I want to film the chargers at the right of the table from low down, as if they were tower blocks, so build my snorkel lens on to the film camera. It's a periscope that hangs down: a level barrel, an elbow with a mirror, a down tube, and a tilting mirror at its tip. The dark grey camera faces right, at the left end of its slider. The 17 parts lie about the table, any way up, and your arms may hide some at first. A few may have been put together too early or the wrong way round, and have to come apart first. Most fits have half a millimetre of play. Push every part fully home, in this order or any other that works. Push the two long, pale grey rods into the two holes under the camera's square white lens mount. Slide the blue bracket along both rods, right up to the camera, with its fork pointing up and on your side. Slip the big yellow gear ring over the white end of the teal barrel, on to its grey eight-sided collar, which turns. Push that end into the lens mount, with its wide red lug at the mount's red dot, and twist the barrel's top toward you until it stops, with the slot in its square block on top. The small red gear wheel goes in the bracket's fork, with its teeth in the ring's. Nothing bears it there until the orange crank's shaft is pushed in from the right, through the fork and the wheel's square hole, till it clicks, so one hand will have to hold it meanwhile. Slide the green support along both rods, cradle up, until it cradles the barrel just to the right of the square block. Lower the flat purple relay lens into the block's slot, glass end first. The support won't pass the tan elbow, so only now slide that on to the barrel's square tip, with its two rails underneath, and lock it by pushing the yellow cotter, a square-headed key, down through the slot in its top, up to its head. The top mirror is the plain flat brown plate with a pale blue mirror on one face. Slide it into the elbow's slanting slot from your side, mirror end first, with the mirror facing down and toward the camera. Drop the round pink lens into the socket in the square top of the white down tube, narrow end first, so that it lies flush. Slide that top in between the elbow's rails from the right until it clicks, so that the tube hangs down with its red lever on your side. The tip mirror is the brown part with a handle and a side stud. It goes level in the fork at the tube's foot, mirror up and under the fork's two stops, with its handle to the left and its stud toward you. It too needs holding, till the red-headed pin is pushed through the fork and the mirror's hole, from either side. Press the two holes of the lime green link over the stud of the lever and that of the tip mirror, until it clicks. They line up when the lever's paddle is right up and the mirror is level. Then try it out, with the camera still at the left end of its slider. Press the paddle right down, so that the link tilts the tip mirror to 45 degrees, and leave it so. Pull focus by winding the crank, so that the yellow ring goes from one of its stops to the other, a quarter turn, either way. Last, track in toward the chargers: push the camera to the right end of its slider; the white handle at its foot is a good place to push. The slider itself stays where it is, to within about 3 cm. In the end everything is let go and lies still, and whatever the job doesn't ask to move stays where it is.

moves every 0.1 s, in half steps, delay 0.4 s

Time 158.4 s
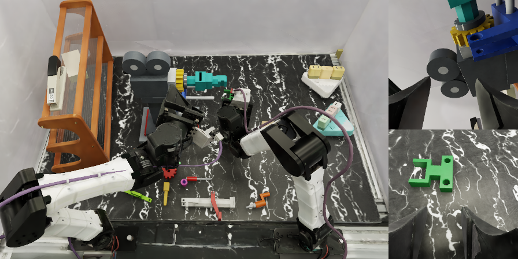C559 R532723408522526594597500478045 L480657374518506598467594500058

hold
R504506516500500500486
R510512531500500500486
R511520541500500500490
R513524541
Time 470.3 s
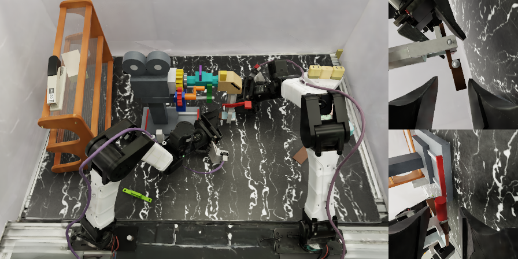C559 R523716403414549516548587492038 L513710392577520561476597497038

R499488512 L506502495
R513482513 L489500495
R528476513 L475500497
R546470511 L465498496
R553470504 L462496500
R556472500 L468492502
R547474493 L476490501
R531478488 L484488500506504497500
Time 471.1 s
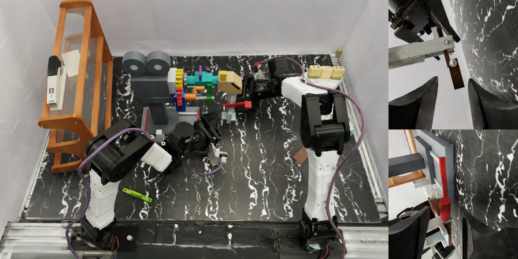C559 R524714404414549517549587494038 L512711391577521560476597496038

R517482486496498504500 L484486500506504497500
R507484487499498506500 L482486500508502497500
R505486489499498506500 L480486500508502497500
R505484491499498506500 L480484500508502497500
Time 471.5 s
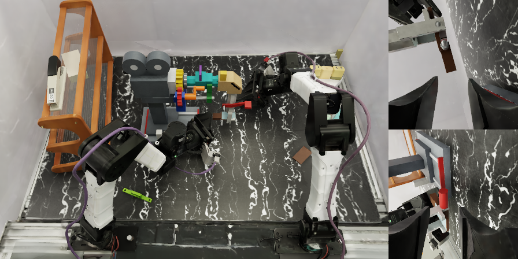C559 R532712406416551519550586494038 L507712391577523560475597494038

R505484491499498506500 L480482502508502497500
R505484491499498506500 L480480502508502499500
R503486494499498506500 L488480501508502499500
R504488496 L492484501508502499500
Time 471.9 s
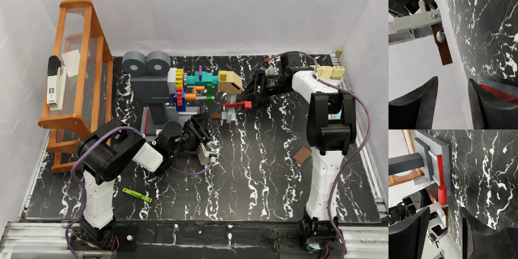C559 R533711406416551519551586494038 L504713391577523559476597494038

R502488498 L496490500506502499500
R500490498 L496494500506502499500
R498492500 L496492500506500499500
R498494502 L496492500
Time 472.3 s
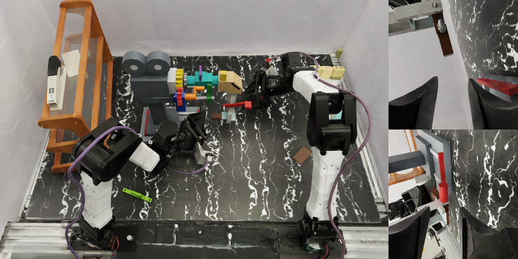C559 R533711405415550517549587493038 L502711391577522559476597495038

R500494502 L496494500
R500496502 L498496502
R500496502 L498496502
hold
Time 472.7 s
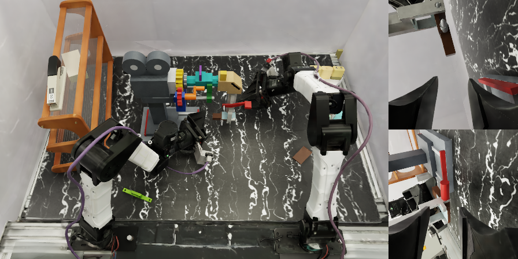C559 R533710404414549517548587493038 L502711391578522559476597496038

hold
hold
hold
L488504483491496505492
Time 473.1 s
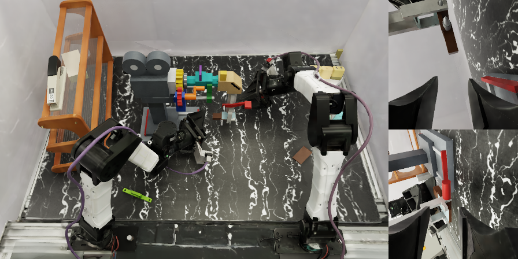C559 R533710404414549517548587493038 L502710391578520560477597498038

L476504466483492512492
L464506452474488517494
L460508450470486519500
L462524446464484522500
L459548442457484525500
L453562437451482530500
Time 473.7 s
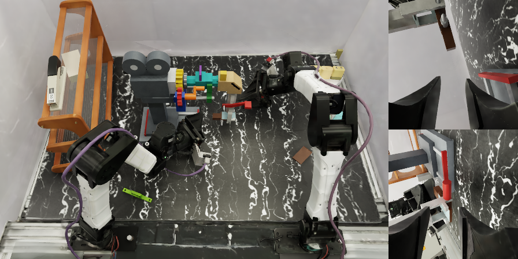C559 R533709405414548517548587494038 L500710389577522560475597496031

L446562432449480530500
L441560426449478532500
L437562421447478534500
L428566414444476537500
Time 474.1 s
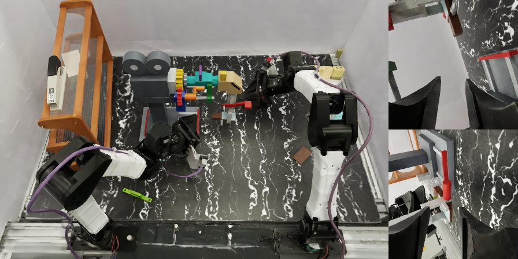C559 R533709405414548517548587494038 L494704382571533562469594486030

L423564410440474539500
L440552432453480531500
L442540434455478531500
L440530430455478531500
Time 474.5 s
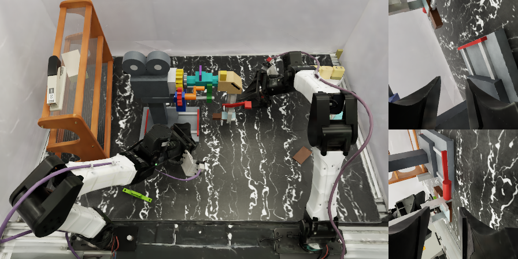C559 R533709405414548517548587494038 L488706373563550560462587468030

L453522443463482526500
L448514435461480527500
L440516428459478529500
L449516439464482524500
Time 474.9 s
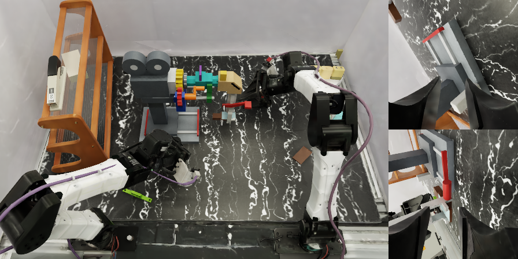C559 R533709405414548517548587494038 L479712363550569553455573448030

L444512432463480526500
L437512425459480531500
L449508437467482526500
L444506430463482528500
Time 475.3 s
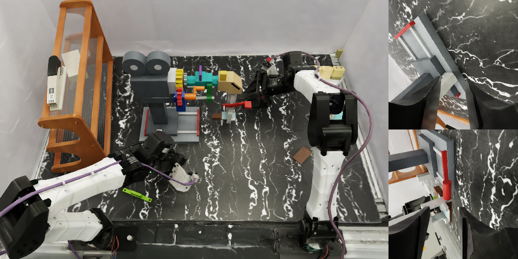C559 R533709405414548517548587494038 L474713357541579545453561436030

L435508421459480531500
L446504434467484526500
L446504432465484526500
L446504430465484526500
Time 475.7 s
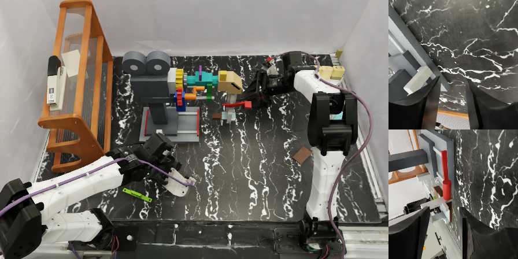C559 R533709405414548517548587494038 L467715348529589534453544423030

L450500429465484526500
L463498444470488521500
L466498447472490519500
L468500451474492519500
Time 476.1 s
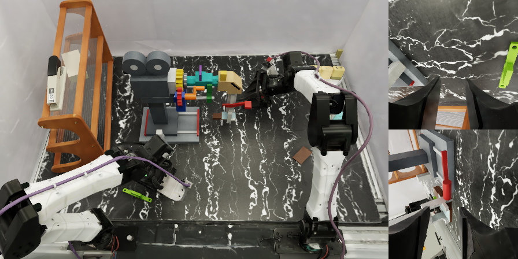C559 R533709405414548517548587494038 L460716341518595524456529415030

L468498451474492517500
L471498455476492517500
L473496459478494517500
L475496461480494516500
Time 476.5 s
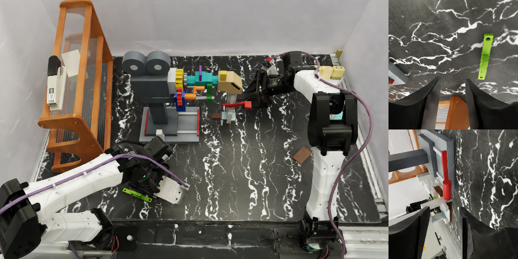C559 R533709405414548517548587494038 L456716336512598516459520411030

L476496462480494516500
L476494462480494516500
L478494466481494514500
L482492470483496512500
